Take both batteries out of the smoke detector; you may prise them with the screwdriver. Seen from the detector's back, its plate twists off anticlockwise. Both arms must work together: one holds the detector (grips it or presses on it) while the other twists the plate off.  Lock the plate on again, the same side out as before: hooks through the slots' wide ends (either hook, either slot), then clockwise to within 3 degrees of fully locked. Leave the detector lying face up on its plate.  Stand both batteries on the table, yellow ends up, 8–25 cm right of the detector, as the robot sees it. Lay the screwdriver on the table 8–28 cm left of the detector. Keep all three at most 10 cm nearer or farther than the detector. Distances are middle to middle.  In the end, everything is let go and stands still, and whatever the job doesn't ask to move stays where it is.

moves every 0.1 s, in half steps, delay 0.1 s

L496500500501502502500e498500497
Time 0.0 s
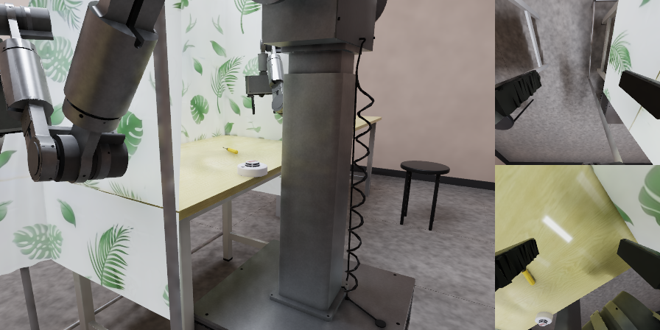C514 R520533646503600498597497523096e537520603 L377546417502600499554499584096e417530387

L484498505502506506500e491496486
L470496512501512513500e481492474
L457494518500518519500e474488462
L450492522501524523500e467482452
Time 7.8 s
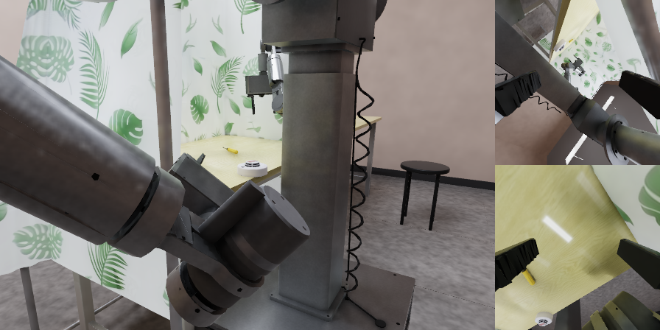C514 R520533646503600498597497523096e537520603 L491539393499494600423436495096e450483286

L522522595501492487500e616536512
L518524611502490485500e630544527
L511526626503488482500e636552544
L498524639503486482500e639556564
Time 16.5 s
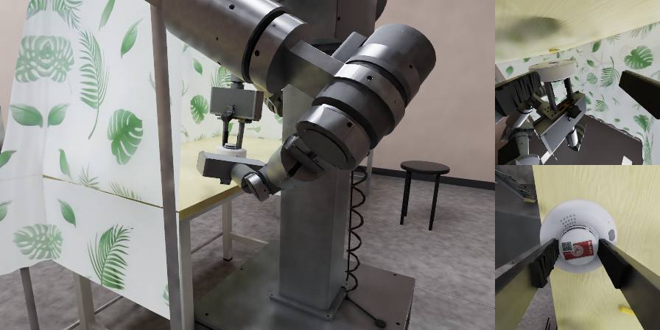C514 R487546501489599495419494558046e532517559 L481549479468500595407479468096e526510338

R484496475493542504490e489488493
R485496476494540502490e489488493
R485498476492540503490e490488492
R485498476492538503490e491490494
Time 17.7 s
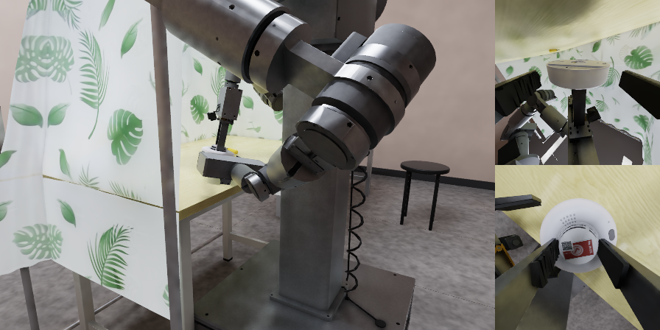C514 R478545489479598493482504598046e527511556 L481549479468500595407479468096e526510338

Re500500500
hold
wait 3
R504498488e501496490
R511496465e502490470
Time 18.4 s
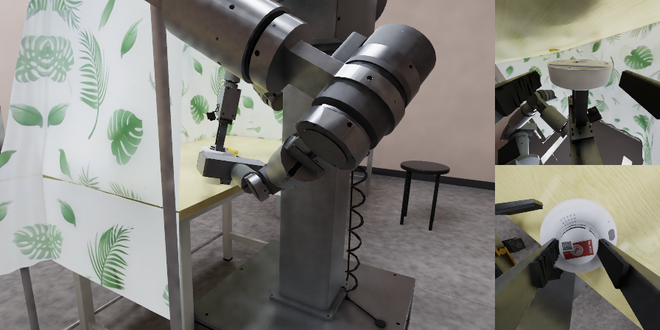C514 R478545488480598492484505599046e526511555 L481549479468500595407479468096e526510338

R510496460e503488467
R506498480e502494485
R502500496
hold
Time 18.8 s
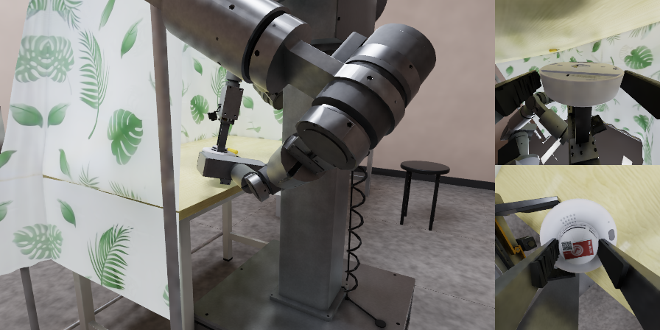C514 R480544482480598492484505599046e527509551 L481549479468500595407479468096e526510338

hold
hold
L500500500500500500483
L500500500500500500483
L500500500500500500486
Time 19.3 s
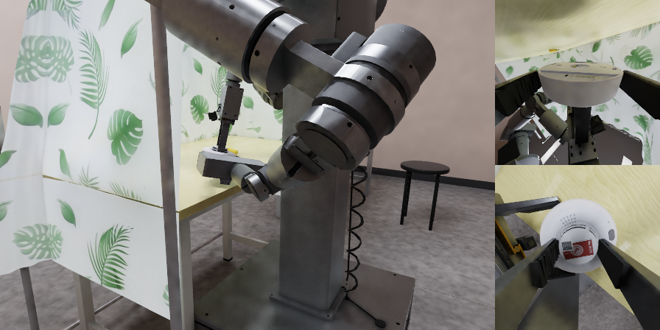C514 R480544482480598492484505599046e527509551 L481549479468500595407479468093e526510338

L500500500500500500486
L500500500500500500486
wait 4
R500500500499500498523
R500500500499500498523
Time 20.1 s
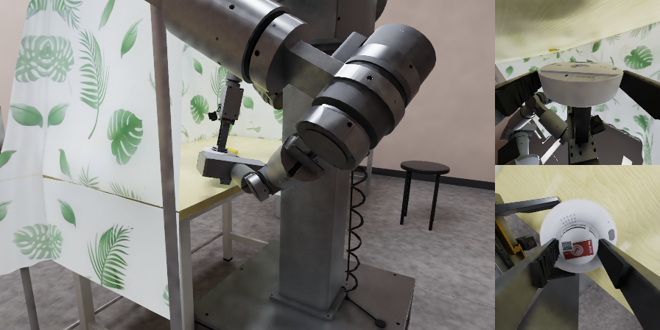C514 R480544482480598492484505599053e527509551 L481549479468500595407479468093e526510338

R500500500500500500506
hold
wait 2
R503488501
R504476502
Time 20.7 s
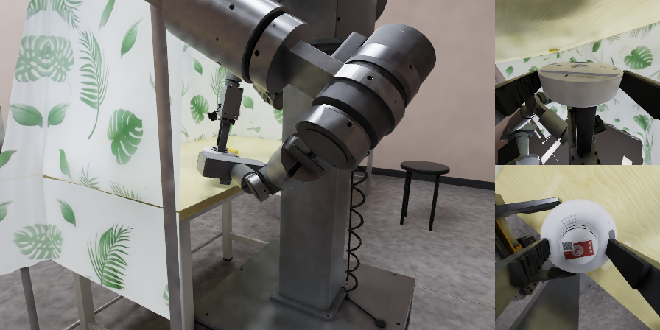C514 R480544482480598492484505599068e527509551 L481549479468500595407479468093e526510338

R504454502
R507436503501500502500
R507430503
R507428503e471460495
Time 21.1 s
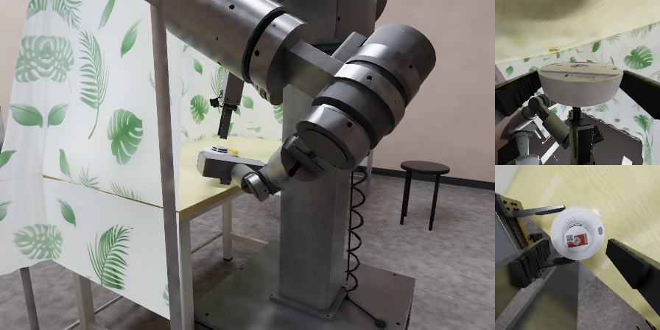C514 R482533483480598492484504599068e524505549 L481549479468500595407479468093e526510338

R503460501e478474499
R497492499
hold
hold
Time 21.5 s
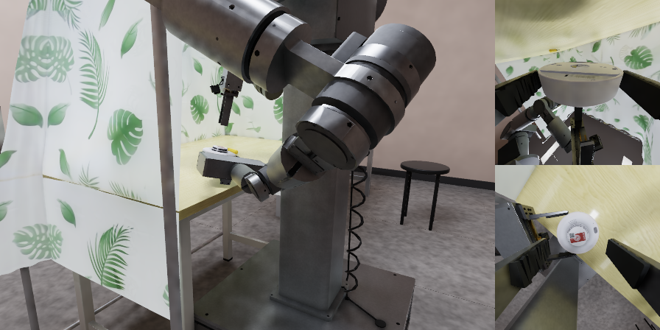C514 R482526484480598492484505599068e520501549 L481549479468500595407479468093e526510338

Le499502498
L500500500499500503490e499500498
L500498500498500508490e500500500
L500498500496500512490e500500500
L500500500495500515490e500500500
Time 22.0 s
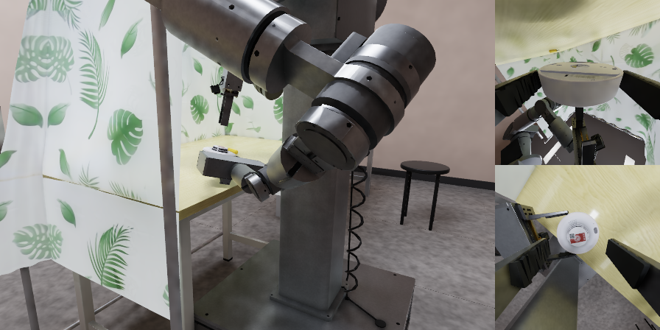C514 R482526484480598492484505599068e520501549 L481549479468500595408476469093e526510338

L500498500495500518490e500500500
L500498500492500521490e500500500
L500498500493500523490e500500500
L502498499493500526490e500500500
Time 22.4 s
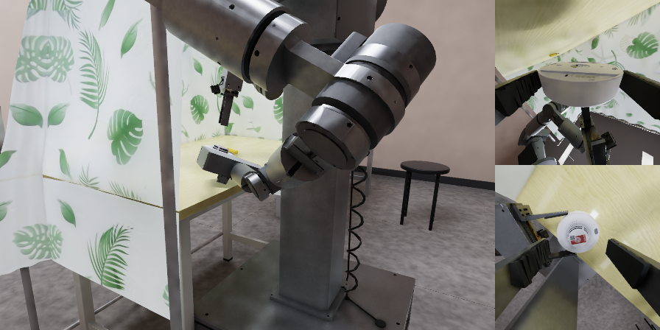C514 R482526484480598492484505599068e520501549 L481548479468500595413461470093e526510338

L500498500489500528490e502498499
L500498500489500531490e502498499
L500498500488500534490e500500500
L500498500489500535490e500500500
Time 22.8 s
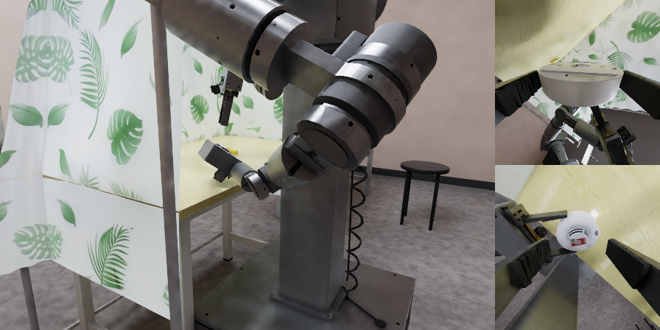C514 R482526484480598492484505599068e520501549 L481548479468500595425440474093e526510338

L500496500488500538490e500500500
L500498500487500539490e502498499
L500496500487500539490e502498499
L500498500486500542490e501498497
